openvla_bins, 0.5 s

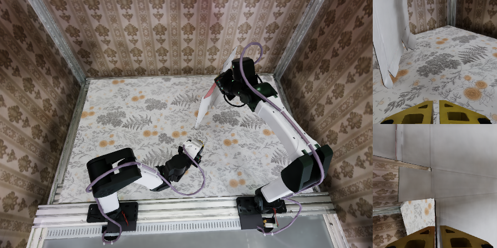R 129 -170 835, -36 -33 87, 55 68 48, 1. L 57 81 884, 57 -62 54, 81 51 -27, 0. Camera 935, 1 -52 -86

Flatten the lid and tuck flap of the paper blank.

128 128 128 128 128 128 0 147 107 140 128 128 128 0
